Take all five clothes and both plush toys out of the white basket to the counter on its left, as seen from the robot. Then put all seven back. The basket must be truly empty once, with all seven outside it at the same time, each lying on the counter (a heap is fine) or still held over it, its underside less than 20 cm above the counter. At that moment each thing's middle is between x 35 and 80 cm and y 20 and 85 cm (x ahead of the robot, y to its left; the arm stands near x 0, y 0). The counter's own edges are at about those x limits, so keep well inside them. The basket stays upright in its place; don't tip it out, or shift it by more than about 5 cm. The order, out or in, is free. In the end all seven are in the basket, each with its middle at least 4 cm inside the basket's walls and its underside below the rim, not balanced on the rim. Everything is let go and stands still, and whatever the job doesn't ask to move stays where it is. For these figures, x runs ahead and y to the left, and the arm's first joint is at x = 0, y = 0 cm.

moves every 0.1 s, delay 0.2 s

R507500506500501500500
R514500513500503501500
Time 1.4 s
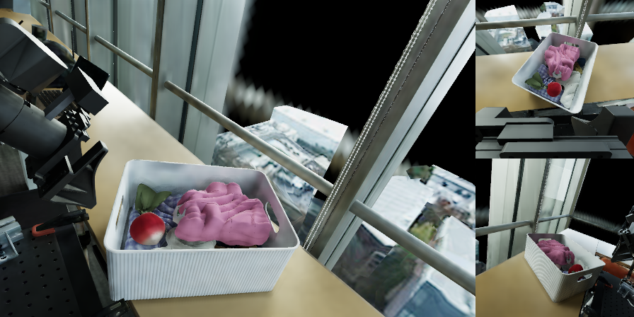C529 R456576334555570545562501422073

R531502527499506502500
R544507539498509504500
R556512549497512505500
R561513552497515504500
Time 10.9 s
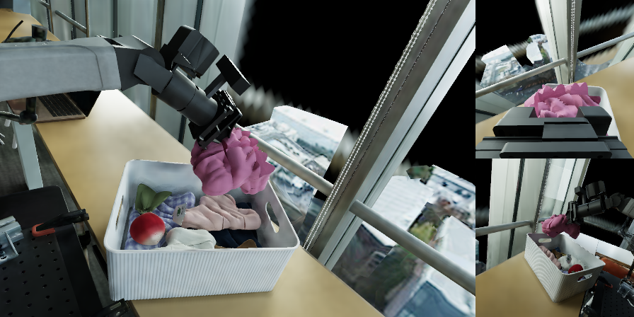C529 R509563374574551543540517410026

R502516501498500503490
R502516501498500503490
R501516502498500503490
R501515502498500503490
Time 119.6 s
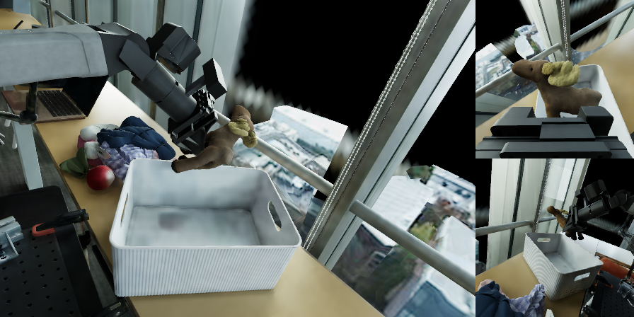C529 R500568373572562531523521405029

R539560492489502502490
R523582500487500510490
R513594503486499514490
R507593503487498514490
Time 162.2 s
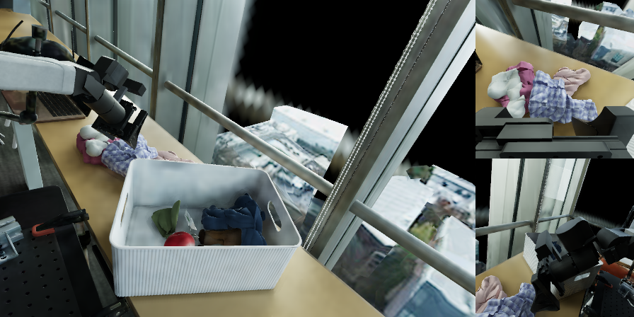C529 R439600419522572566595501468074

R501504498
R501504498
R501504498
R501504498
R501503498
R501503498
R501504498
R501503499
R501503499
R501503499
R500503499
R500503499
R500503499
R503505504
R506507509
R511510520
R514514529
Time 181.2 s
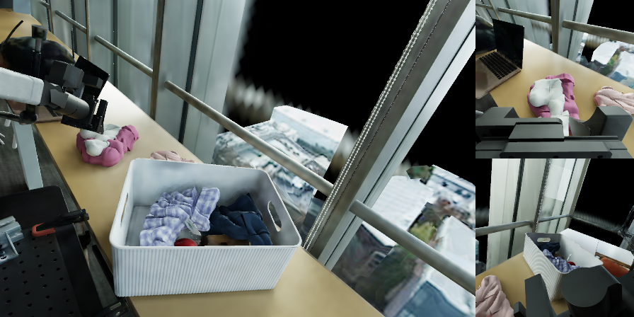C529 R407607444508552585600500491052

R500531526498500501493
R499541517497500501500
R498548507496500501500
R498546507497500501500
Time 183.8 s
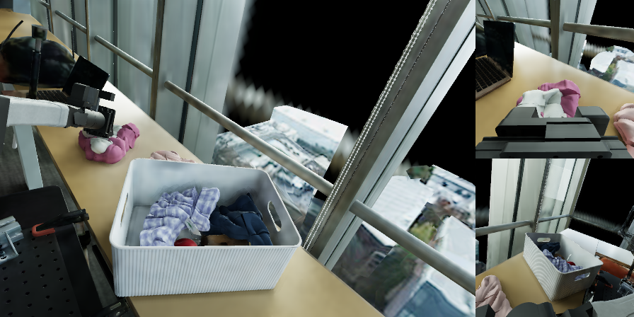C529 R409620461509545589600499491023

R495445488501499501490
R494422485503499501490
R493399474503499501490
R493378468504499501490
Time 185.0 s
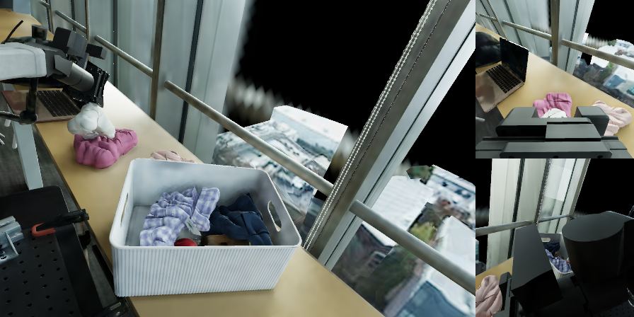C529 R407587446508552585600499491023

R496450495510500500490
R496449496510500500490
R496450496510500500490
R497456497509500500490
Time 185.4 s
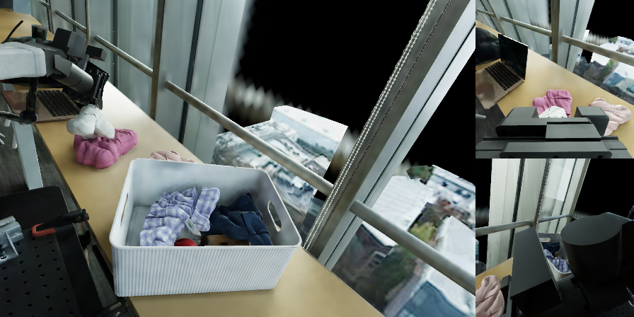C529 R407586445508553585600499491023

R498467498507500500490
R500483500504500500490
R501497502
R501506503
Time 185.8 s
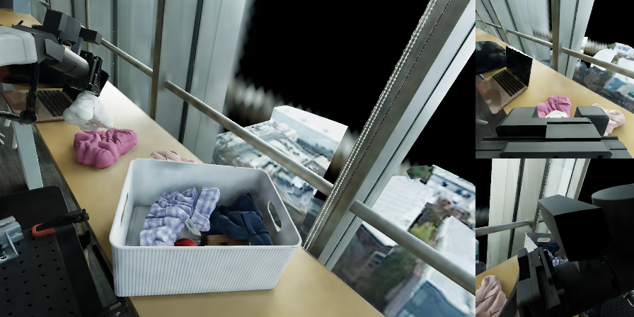C529 R406574444508546589600500491023

R501507503
R501507503
R501507503
R501508503
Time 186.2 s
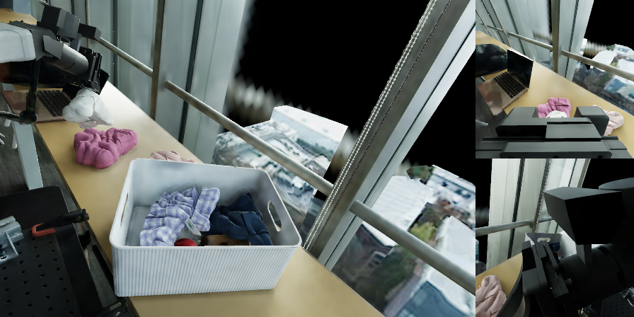C529 R406573444508545589600500491023

R501508502
R501508502
R501509502
R501508502
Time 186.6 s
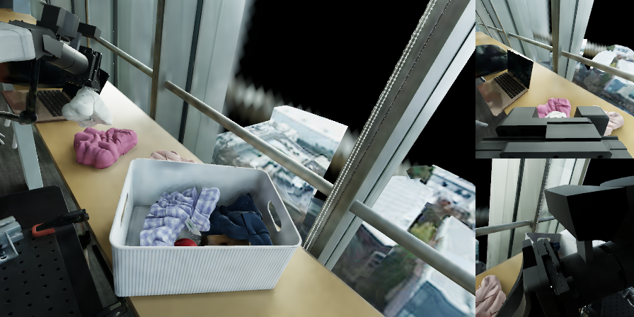C529 R406573444508545589600500491023

R500508502
R501506502
R501503501
hold
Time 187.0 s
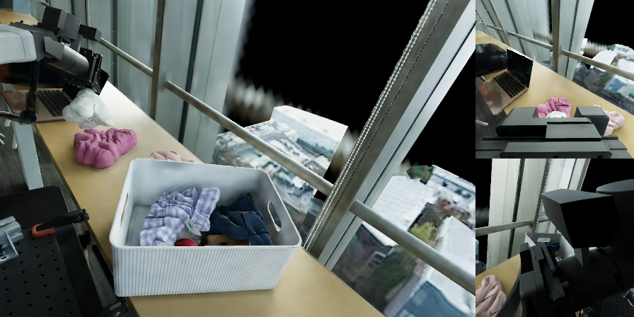C529 R406575444508546588600500491023

R500497500
R500497500
R500497500
R501497500
R500497500
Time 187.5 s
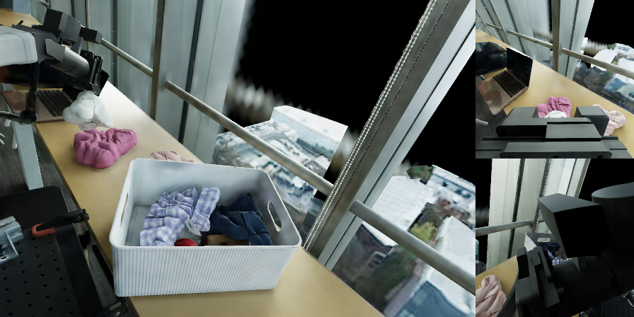C529 R406576445508547588600500491023

R500497500
R500498500
R500498500
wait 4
R500499499500500500482
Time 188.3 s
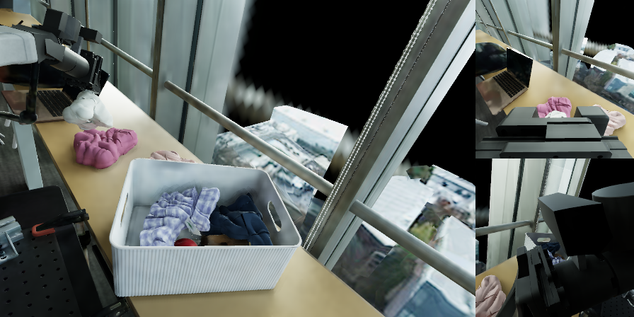C529 R406575445508546588600500491018

hold
R500501498
R500501498
R500501498
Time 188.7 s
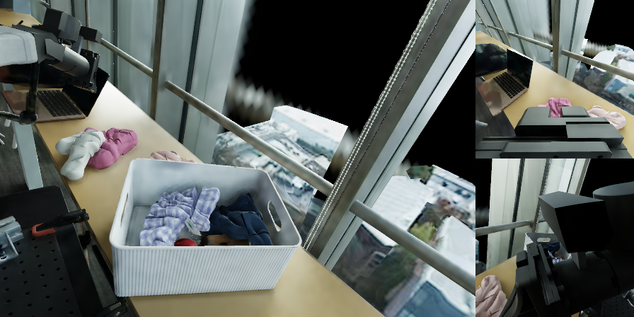C529 R406575445508545589600500491000

R500501498
R500501498
hold
hold
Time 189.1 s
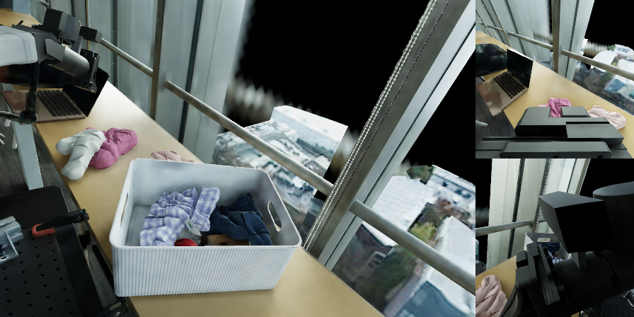C529 R406575445508545589600500491000

R497508494496499500514
R495514489493498500509
R489529478486496500527
R483544467479494500515
R476558455472491500535
R471563449469489500523
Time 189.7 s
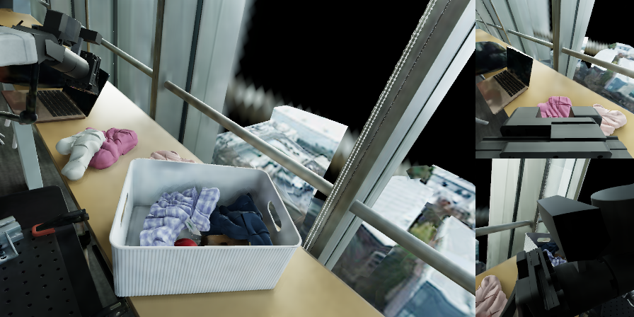C529 R405580442506551586600500492030

R472556450471488500529
R475548454474489500514
R482533463480491500514
R487525470485493499500
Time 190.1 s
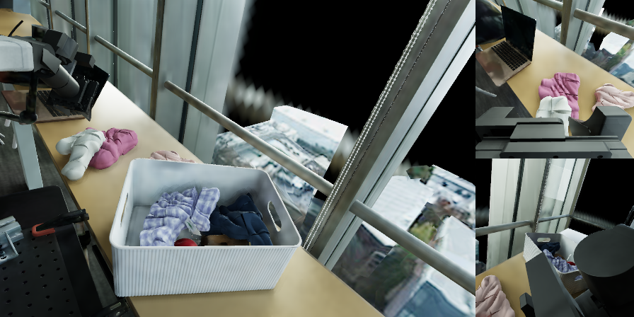C529 R398597430499572569600501501070

R492518478489495499500
R494514483492496499500
R495509487494496499500
R496508489495497499500
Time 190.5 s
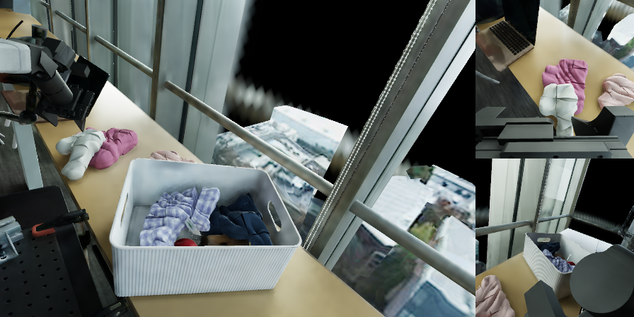C529 R396601426497578562600501504073

R496507489495497499500
R496507490496497499500
R496506491496497500500
R497503493497498500500
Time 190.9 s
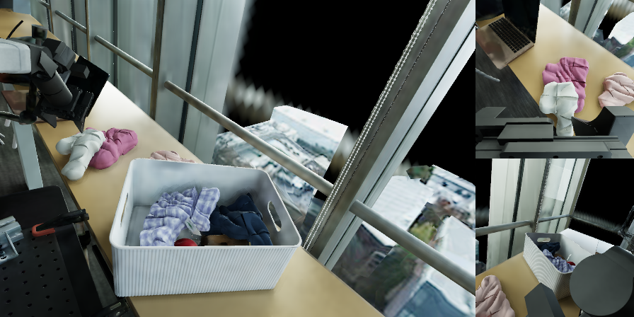C529 R396602425496580560600501505073

R498497497
R500495501
R500495502
R500495502
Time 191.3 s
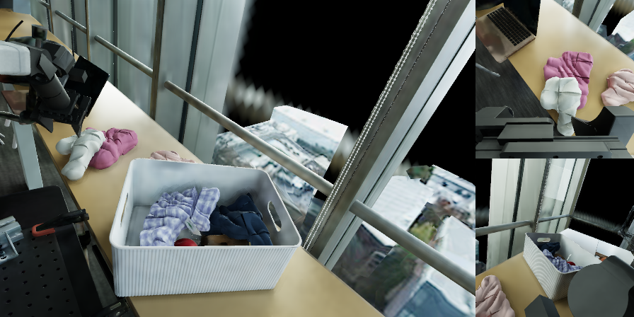C529 R395604422495582557600501507073

R500495502
R500495502
R500496502
R500497502
R500498502
R500498502
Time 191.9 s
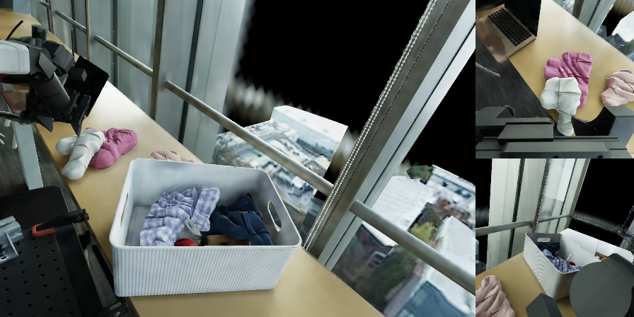C529 R395603422495582558600501507073

R500498502
R500498502
R500498502
R500498502
R500498502
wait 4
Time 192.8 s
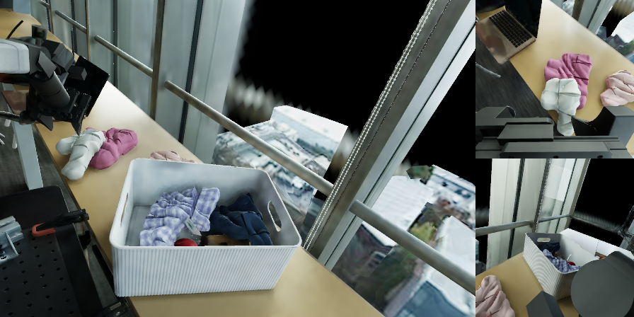C529 R395603423495581558600501508073

R498504506500501500500
R496505512501502500500
R494510518501503500500
R493524521498505500500
R494547522496507500500
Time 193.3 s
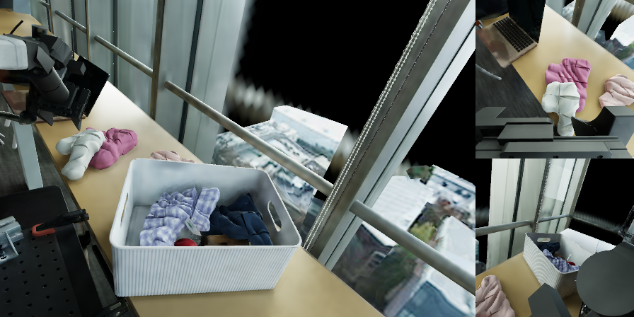C529 R394598425495578562600500508073

R495565521494508501500
R500573514492508500500
R504571514493507499500
R507564512495506499500
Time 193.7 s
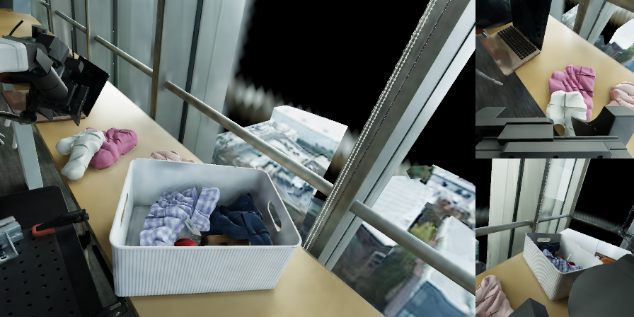C529 R389602432494576564600502507073

R508558511497505499500
R507549509498505499500
R507546505497504498500
R507545502496504498500
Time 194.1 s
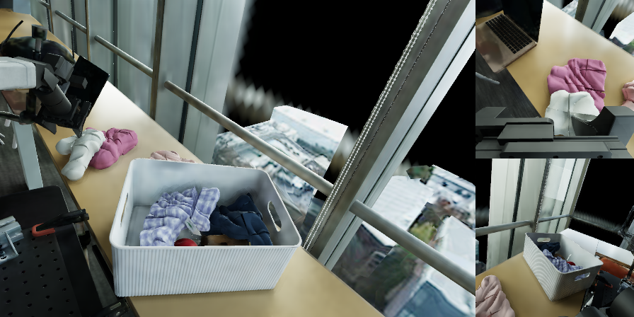C529 R389613435495578562600502505073

R507546499495504498500
R507545497494504499460
R507543496493504499460
R507541496494504499460
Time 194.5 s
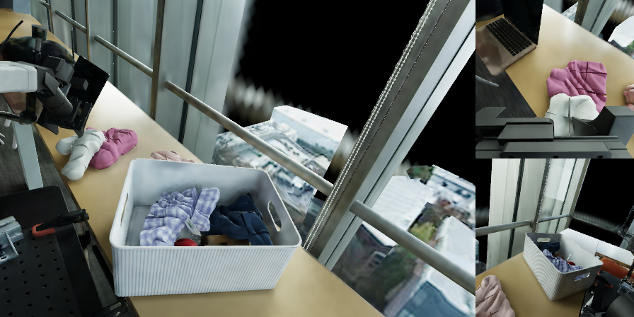C529 R389615437495576565600502505060

R507540496494504499462
R507539496494504499482
R506536495493504499500
R505526495495503499500
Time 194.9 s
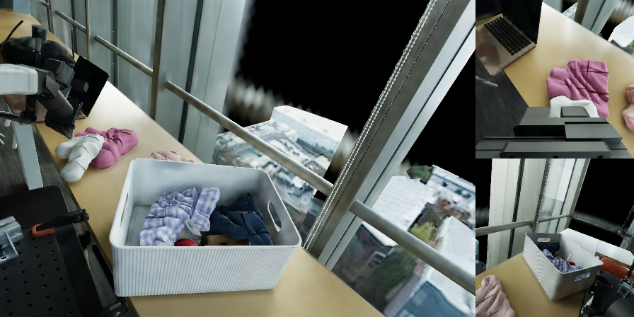C529 R389617437496577564600502504000

R504511497498502499500
R502502498
R500500497
R500500497
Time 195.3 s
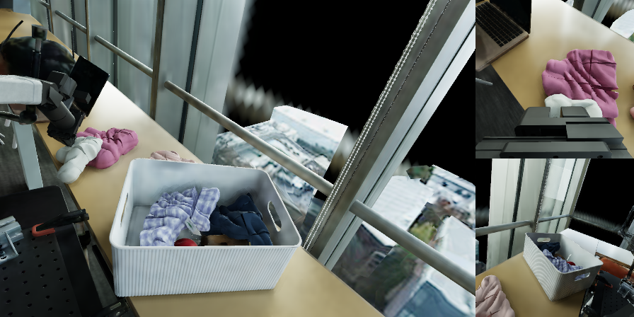C529 R390625437499579561600501502000

R499500497
R499500497
R499500497
R500500497
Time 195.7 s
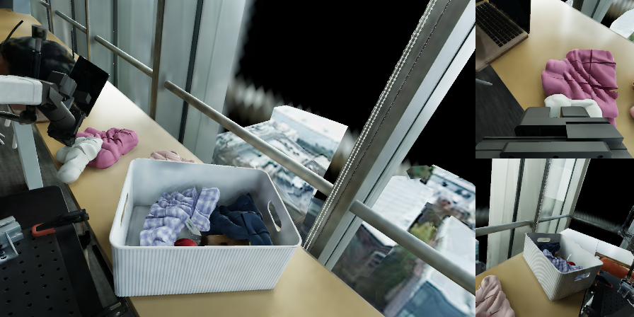C529 R390625437499579561600501501000

R500500497
R499500497
R499499497
R499499497
R500499497
R500499497
R500499497
R499499498
R499499498
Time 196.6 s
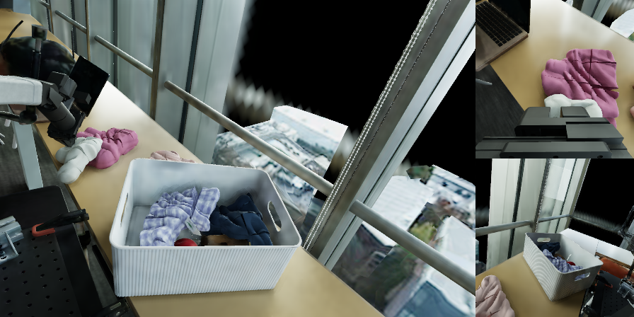C529 R390626437499579561600501501000

R500499498
R500499498
R500499498
R500499498
R500499498
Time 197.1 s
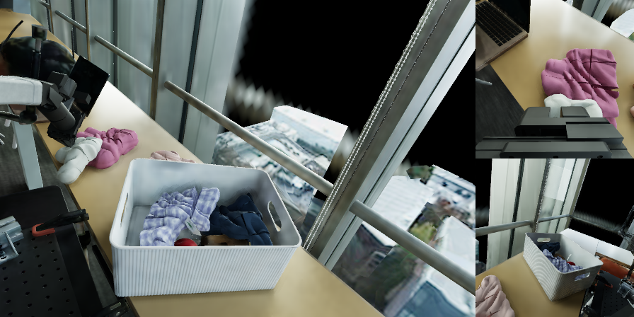C529 R390626437499579561600501501000

hold
hold
hold
hold
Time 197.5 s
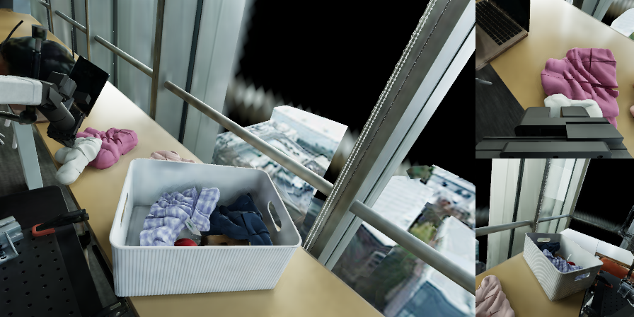C529 R390626436499580561600501501000

hold
R500498501
R500498501
R500487502
R500476502
R502455499504500500514
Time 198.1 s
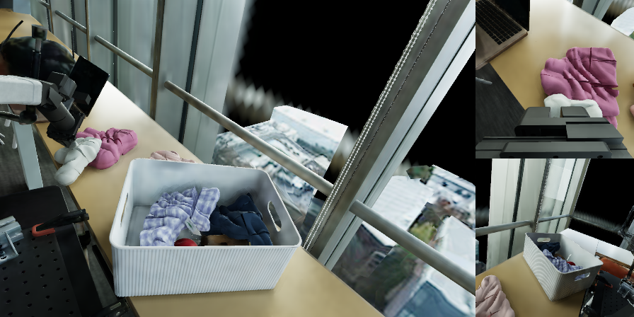C529 R391626435499580560600501501000

R504435502509500500507
R513430489506502500533
R521427476502504500523
R530438464497506500540
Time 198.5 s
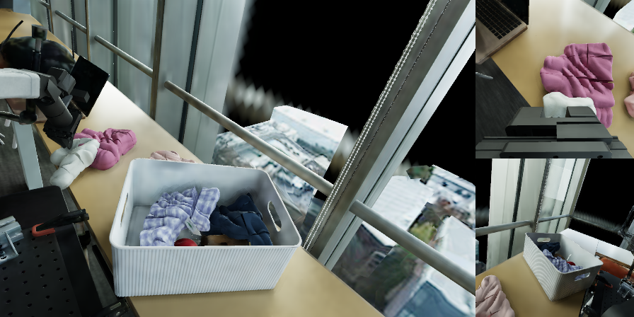C529 R391621430499584554600501501013

R536454457492508500528
R530471465492507500530
R522482474493505500513
R510486491499502500506
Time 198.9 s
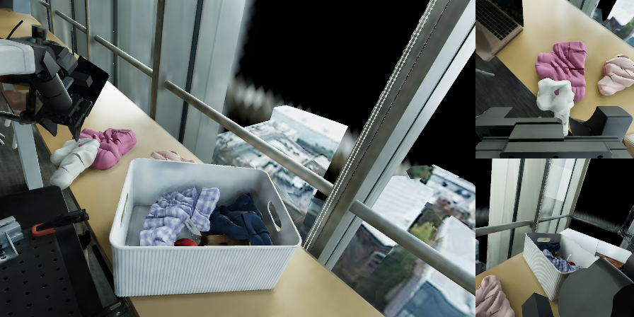C529 R399605417502588547600501495065

R505483504504501500500
R502480514509500499500
R502479518511500499500
R502479521512500499500
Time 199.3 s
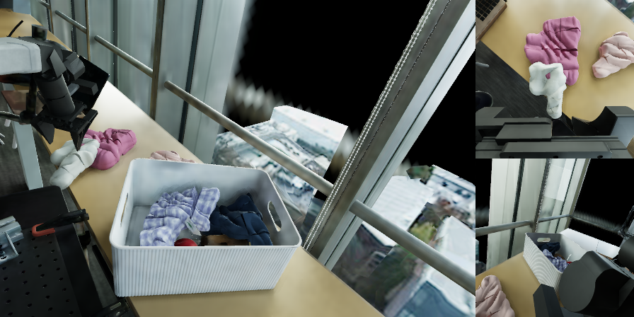C529 R402606408502594534600501492075

R503479521512500499500
R502479521512500499500
R502481520511500499500
R502485516509500499500
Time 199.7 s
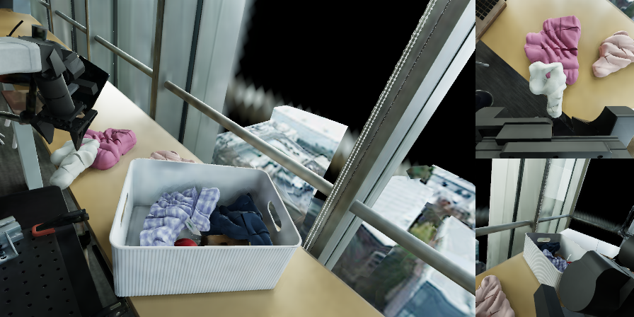C529 R402605408502594535600501492075

R501492511506500499500
R501499505
R500503502
R500505499
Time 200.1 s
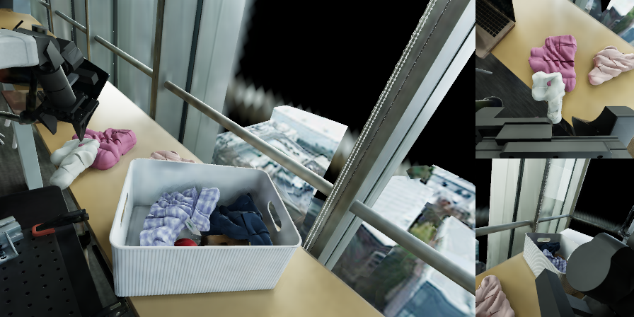C529 R403600413503589545600501492075

R500505498
R500505498
R500505498
R500505498
R500505498
R500505498
R500505498
R500505498
R499505498
R500504498
R500504498
R500504498
R500513495495500501500
R501521493493500501500
R501533490489500501500
R502544488486501501500
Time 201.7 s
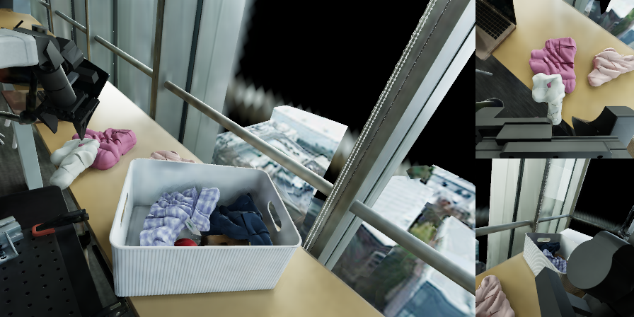C529 R403600413503589545600501492075

R502550488485501502500
R503549490486501502500
R503544493489500501500
R503540495491501501500
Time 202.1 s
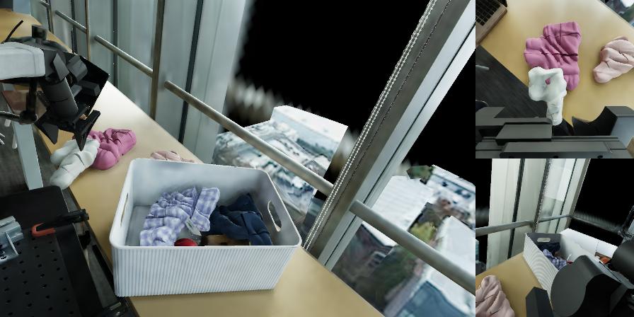C529 R403610412502593536600501492075

R503536498493501501500
R504537499495501501500
R504535501496501500500
R504532502
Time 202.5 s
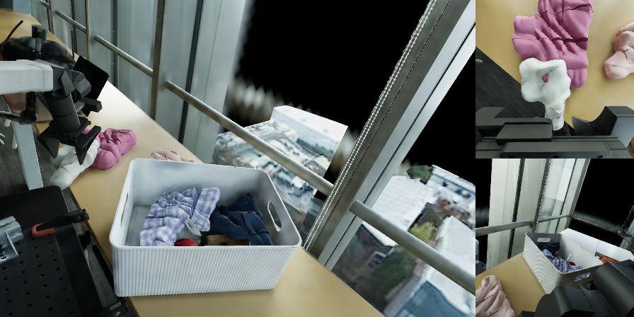C529 R402620410502596528600501492075

R504524504
R504518504
R503514504
R503512503
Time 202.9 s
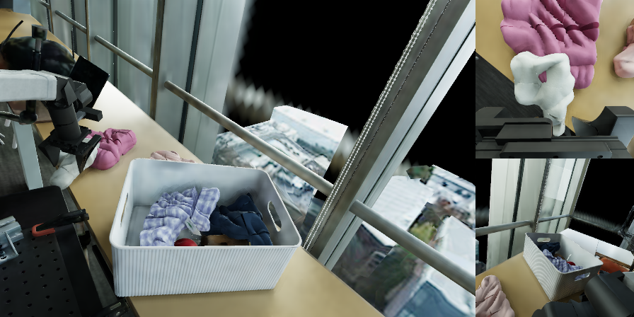C529 R402626410501597525600501492075

R503512502
R503512502
R503511501
R503508501
